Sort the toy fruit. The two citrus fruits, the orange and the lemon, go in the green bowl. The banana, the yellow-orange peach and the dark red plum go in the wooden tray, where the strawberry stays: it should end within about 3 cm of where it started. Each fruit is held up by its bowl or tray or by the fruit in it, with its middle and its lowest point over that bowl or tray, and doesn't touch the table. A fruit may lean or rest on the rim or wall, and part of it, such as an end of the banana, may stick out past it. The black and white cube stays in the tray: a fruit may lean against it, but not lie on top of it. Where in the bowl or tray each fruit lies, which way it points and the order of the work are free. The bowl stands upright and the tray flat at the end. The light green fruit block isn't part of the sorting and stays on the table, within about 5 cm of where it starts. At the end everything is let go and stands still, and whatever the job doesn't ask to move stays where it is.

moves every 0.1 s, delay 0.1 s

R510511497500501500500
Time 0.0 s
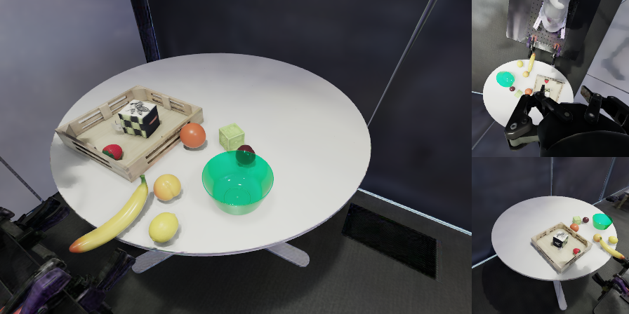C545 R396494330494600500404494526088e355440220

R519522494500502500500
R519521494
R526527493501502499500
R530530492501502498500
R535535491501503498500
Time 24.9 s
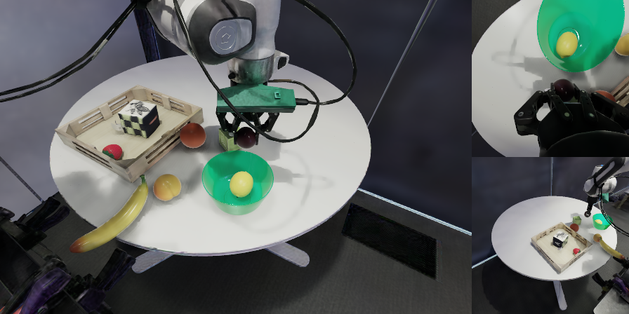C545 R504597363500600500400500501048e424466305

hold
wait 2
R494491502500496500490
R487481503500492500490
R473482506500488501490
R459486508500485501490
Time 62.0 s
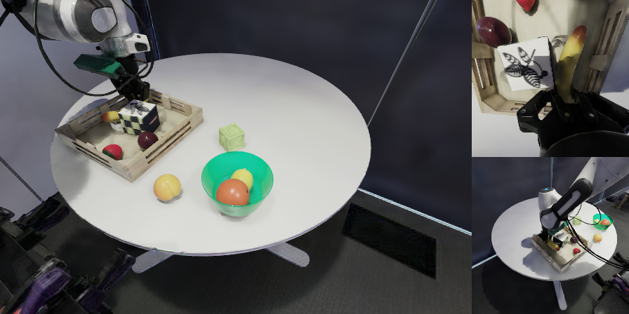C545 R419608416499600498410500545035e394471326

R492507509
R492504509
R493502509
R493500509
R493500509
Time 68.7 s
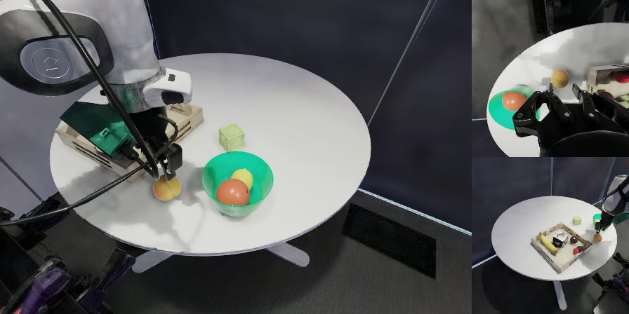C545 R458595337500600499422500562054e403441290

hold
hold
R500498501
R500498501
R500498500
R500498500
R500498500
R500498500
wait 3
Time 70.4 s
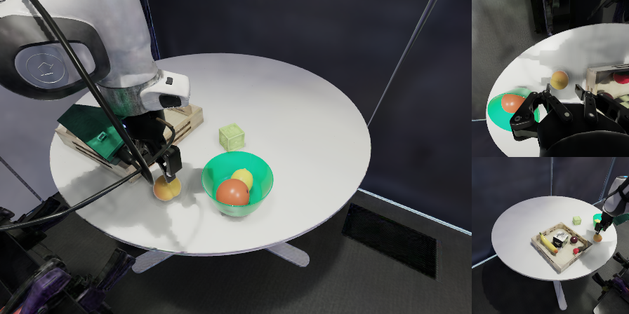C545 R457597336500600500422500563070e403441291

R503530502499499500513
R505528504
R506526506
R507524506
R507522507
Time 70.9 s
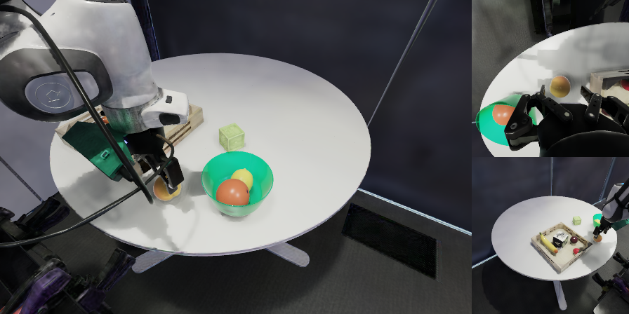C545 R456604335500600500422500563088e407445295

R507521507
R507520507
R507520506
R507519506
R507516506
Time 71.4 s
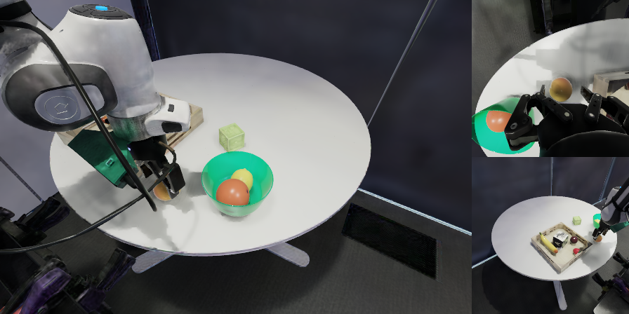C545 R456608335500600500422500563088e409447297

R507513506
R507511506
R506510506
R505509505
R503508503
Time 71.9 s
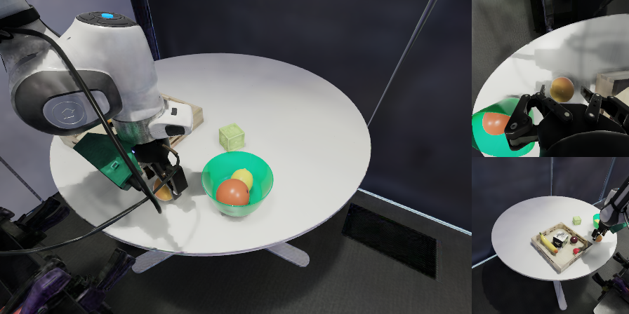C545 R457610336500600500422500562088e411449298

R502505502
hold
hold
R500497500
R499497499
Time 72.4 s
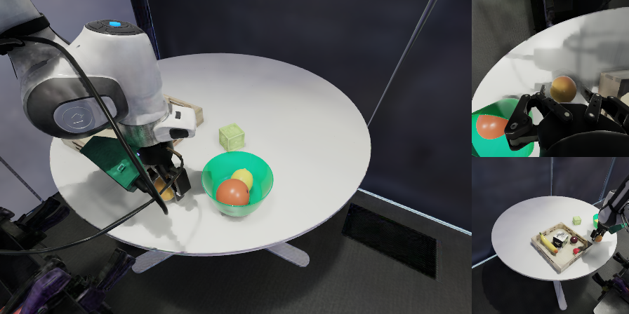C545 R458612337500600499422500562088e412451300

R499497499
R499497499
R499497499
R499497499
R499497499
R499497499
R498497499500500500460
R498497499500500500460
R498498498500500500460
R497498498500500500460
R497499498500500500460
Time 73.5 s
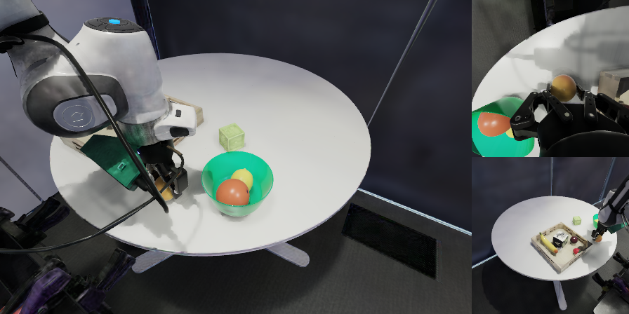C545 R458612337500600500422500562061e412451300

R498499498500500500460
R499489499500500500460
R500477500500500500460
R500460500500500500460
R499447499
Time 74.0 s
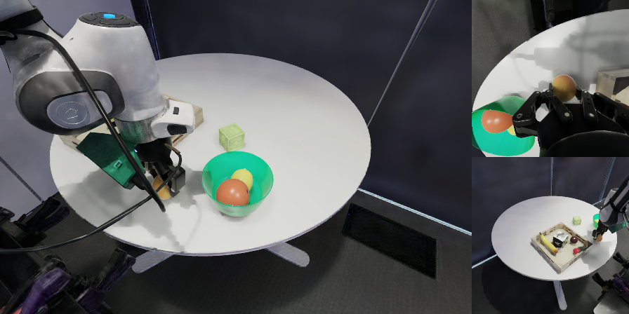C545 R458609337500600501422500562056e410449298

R499456497
R497470496
R496486496
R496497495
R498502496497500500490
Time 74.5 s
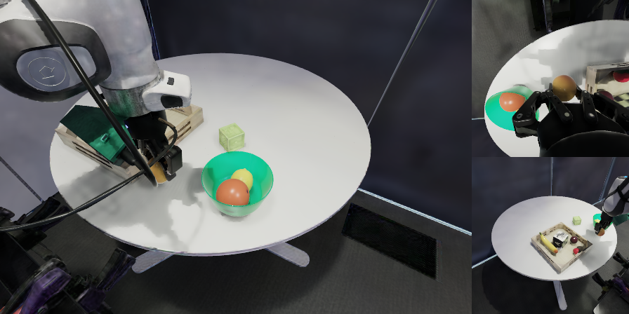C545 R458596338500600502422499562056e404441291

R500502497
hold
hold
R502501502
R502501502
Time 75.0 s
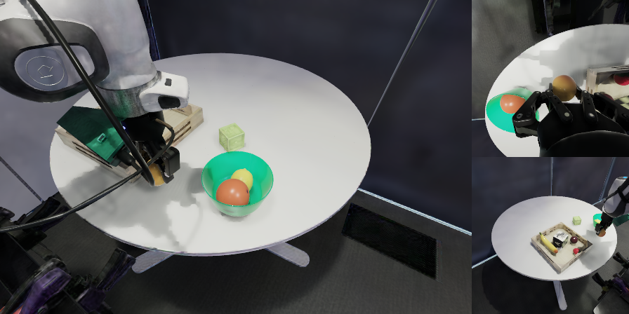C545 R457596336500600500422500562056e403441291

R502500502
R502500502
R502501502
R502501502
R501501501
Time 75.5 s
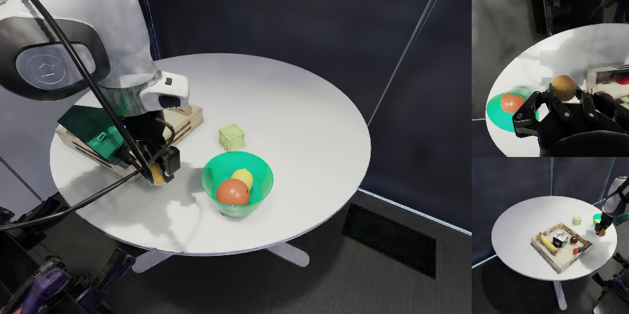C545 R457596337500600500422500562056e403441291

hold
R501502500
R500502500
R493493506
R486483512
R474483521
R466483526
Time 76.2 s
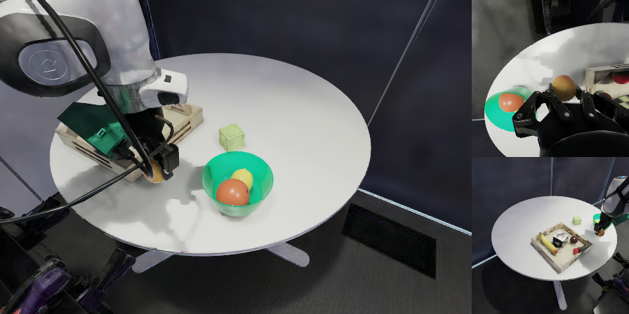C545 R456596339500600499422501562056e402441291

R460486528
R458489526
R457491525
R456493524
R468493515
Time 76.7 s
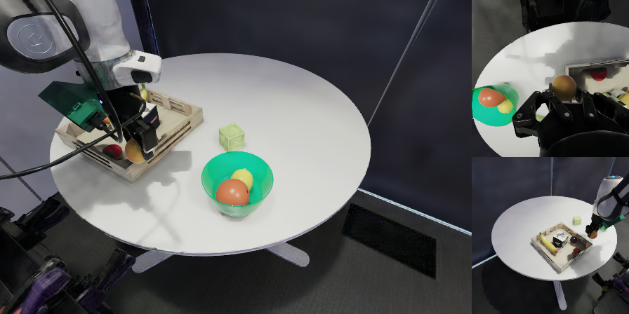C545 R443593351501600499422501562056e396440294

R468493515
R467493517
R462493521
R470492517
R469493519
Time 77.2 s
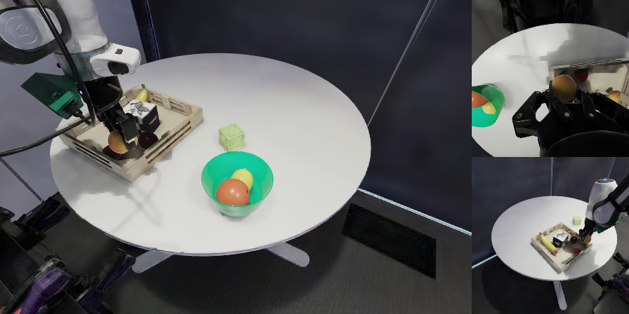C545 R431593359501600499422501562056e392440296

R469494521
R464496525
R460500528
R459504529
R460508530
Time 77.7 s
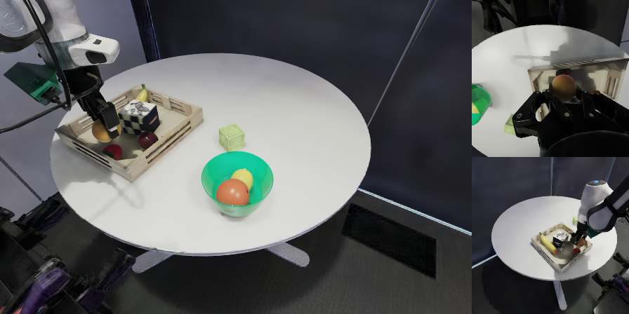C545 R418592367501600500422501562056e388440298

R463515529
R465521528
R469523526
R478520520
R486521516
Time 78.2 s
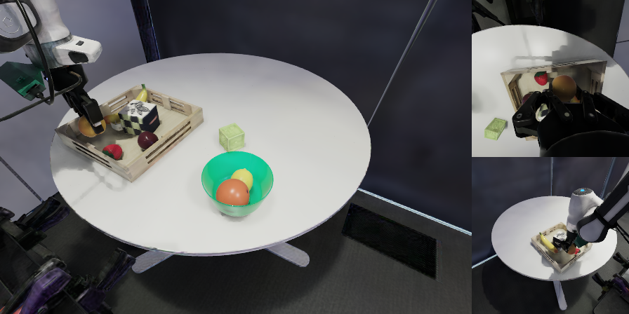C545 R404597377501600499422501562056e384444305

R492522512
R494522510
R494520509
R494518509
R494514509
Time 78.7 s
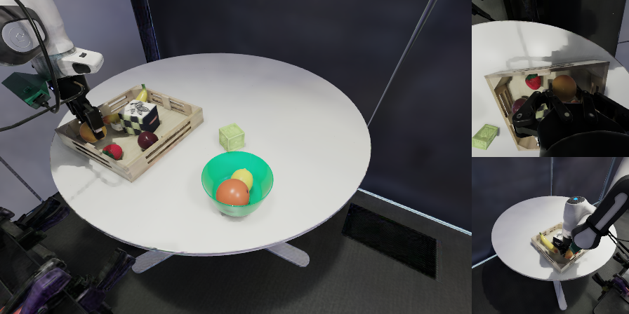C545 R401605379501600497422502562055e384449311

R494512508
R494511508
R494510508
R494510507
R495507507
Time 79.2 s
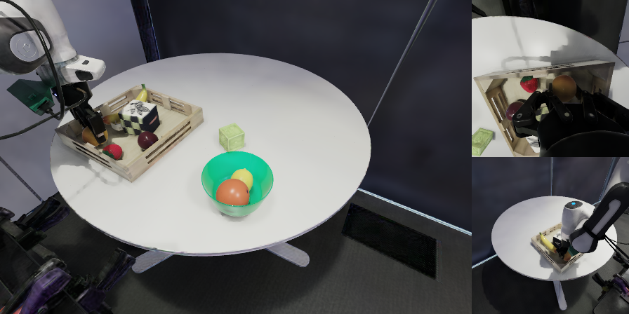C545 R400609380501600497422502562055e384452314

R496505506503501501490
R496502506503501501490
R496501505503500501490
R496501505
R496501504
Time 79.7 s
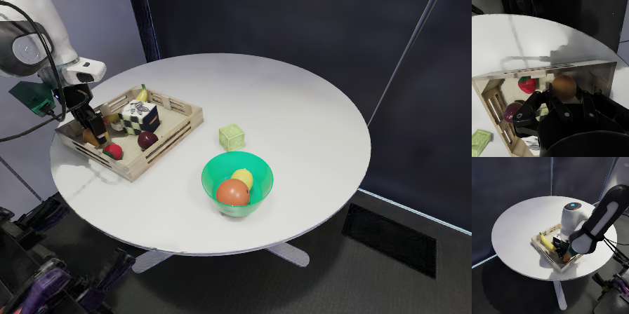C545 R400610381501600498422502562055e384453315

R497501503
hold
hold
hold
R500501498
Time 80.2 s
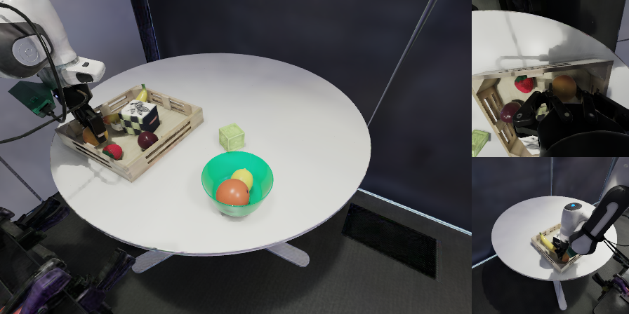C545 R399610382500600500422500562055e384453315

R500501498
R500501498
R500501497
R500501498
R500501498
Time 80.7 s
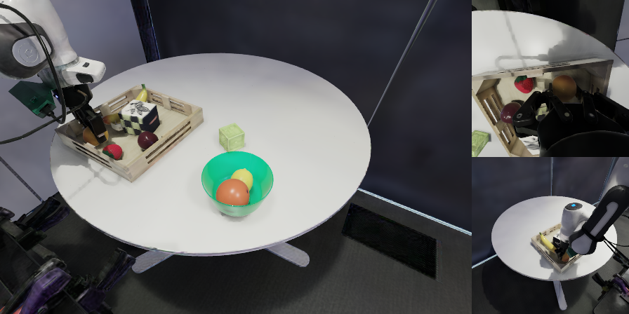C545 R399610382500600500422500563056e385453315

R500501498
R500500498499500500533
R500500498499500500533
R500500498499500500533
R500499499500500500525
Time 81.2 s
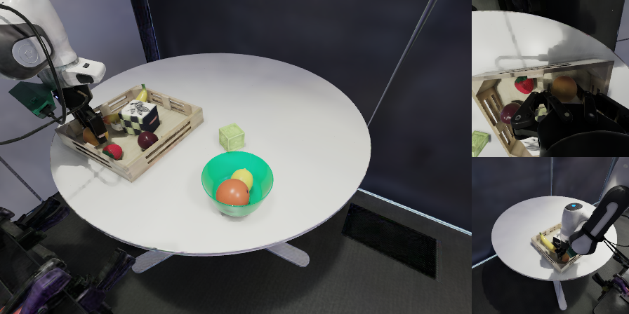C545 R399611381500600500422500563067e384453315

R500475502500500500516
R500453503501500500507
R500432502
R500418498
R499412493
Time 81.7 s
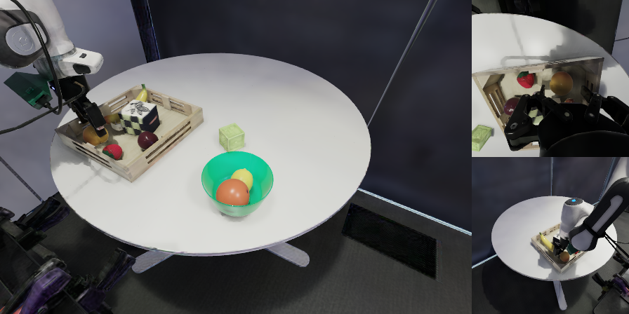C545 R399603384500600501422499563088e384449311

R500412490
R500436488
R501460488
R501482488
R501493489
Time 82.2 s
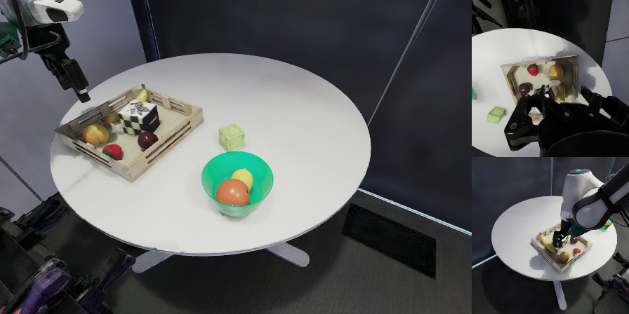C545 R399579384499600502422498563088e381438295

R502496491
R503495494
R502494496
R501493497
R500494499
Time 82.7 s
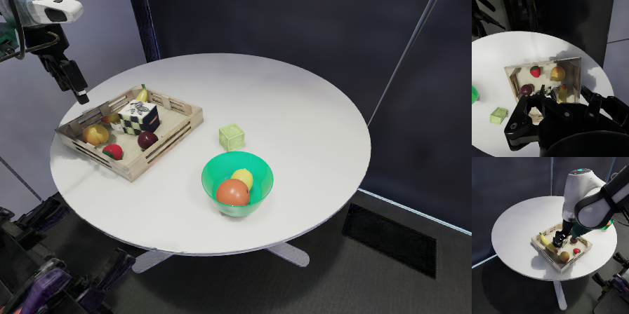C545 R399579382499600500422499563088e381437294

R499496499
hold
hold
hold
hold
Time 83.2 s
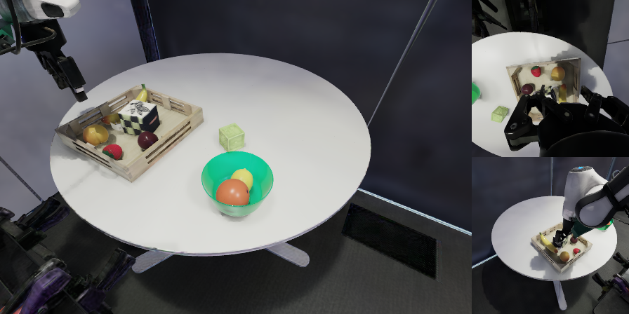C545 R399577381500600500422500562088e380436293

hold
hold
hold
hold
hold
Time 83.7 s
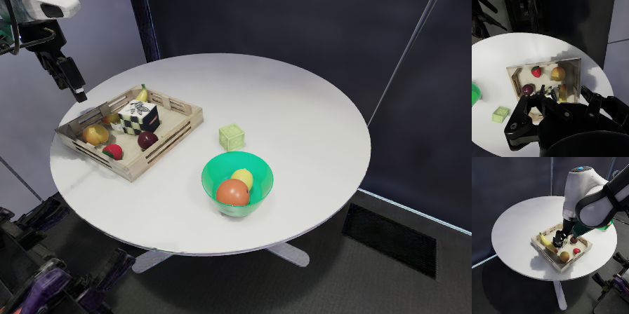C545 R399578381500600500422500563088e380436293

hold
hold
hold
hold
hold
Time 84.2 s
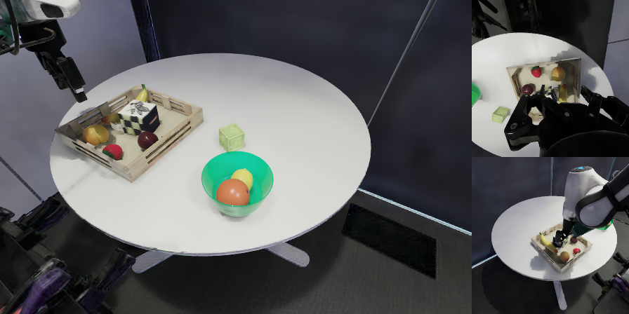C545 R399578381500600500422500563088e380436293

hold
hold
hold
hold
hold
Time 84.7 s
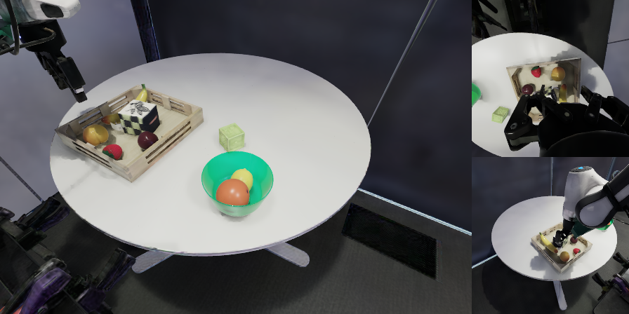C545 R399578381500600500422500563088e380436293

done
